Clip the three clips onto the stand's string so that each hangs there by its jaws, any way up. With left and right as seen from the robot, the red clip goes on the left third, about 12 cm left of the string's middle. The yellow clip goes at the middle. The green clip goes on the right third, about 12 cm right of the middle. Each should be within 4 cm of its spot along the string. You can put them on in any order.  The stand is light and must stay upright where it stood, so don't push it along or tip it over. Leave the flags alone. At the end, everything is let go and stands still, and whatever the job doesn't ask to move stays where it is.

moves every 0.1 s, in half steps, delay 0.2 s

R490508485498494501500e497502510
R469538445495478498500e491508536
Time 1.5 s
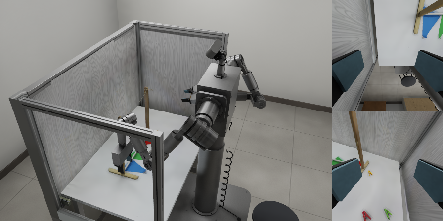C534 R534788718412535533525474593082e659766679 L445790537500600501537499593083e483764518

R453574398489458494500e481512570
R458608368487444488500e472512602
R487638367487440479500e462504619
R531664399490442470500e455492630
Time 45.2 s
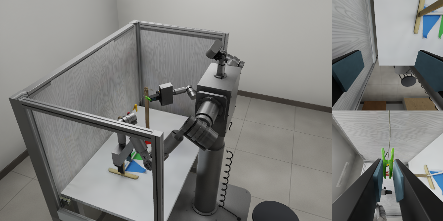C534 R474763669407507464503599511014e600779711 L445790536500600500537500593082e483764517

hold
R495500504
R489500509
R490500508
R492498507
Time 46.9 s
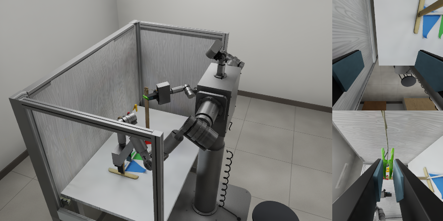C534 R469764673407508465504599511014e596777715 L445790536500600500537500593082e483764517

R497500503
R497498503
R497500503
R497500503
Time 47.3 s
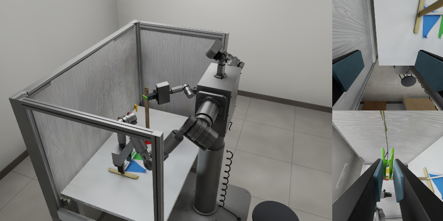C534 R468764674407508465504599511014e595776715 L445790536500600500537500593082e483764517

R497500503
R494498502
R494498502
R497500503
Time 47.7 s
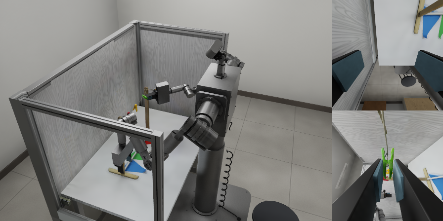C534 R467764674407508465504599511014e595776716 L445790536500600500537500593082e483764517

hold
hold
hold
hold
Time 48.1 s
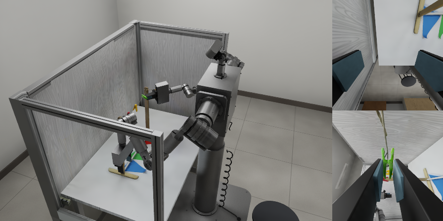C534 R467764675407508465504599511014e594776716 L445790536500600500537500593082e483764517

hold
R498500501500500500532
R498500501500500500532
R500500500500500500518
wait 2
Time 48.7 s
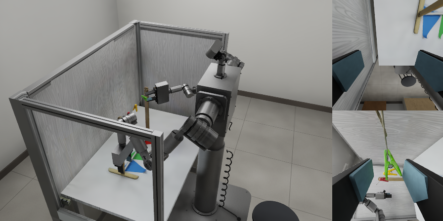C534 R467764675407508465504599511045e594776716 L445790536500600500537500593082e483764517

hold
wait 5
R520500503e519502505
R565500506e562506510
R594498508e591504511
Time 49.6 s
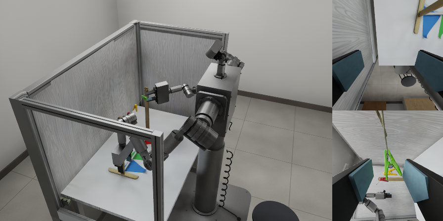C534 R467763675407508465504599511046e596776717 L445790536500600500537500593082e483764517

R579496505e577500508
R534500504e534500504
R507502501
hold
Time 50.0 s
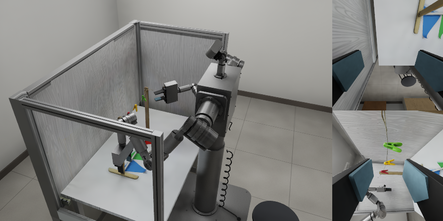C534 R483763676407508464504599511046e609776718 L445790536500600500537500593082e483764517

hold
hold
hold
hold
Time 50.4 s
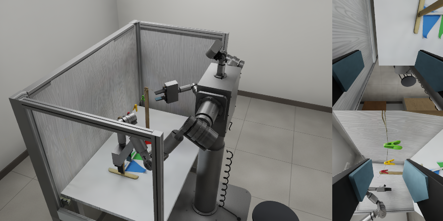C534 R483763676407508464504599511046e610776718 L445790536500600500537500593082e483764517

hold
hold
hold
hold
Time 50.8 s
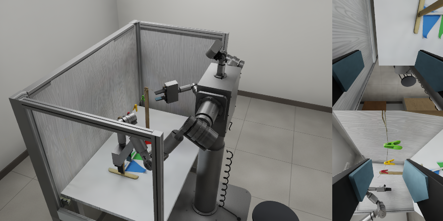C534 R483763676407508464504599511046e610776718 L445790536500600500537500593082e483764517

hold
hold
hold
hold
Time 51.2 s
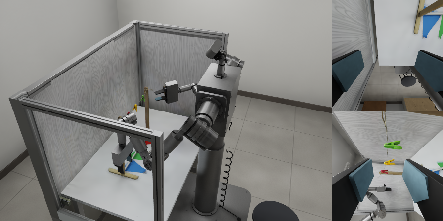C534 R483763676407508464504599511046e610776718 L445790536500600500537500593082e483764517

done
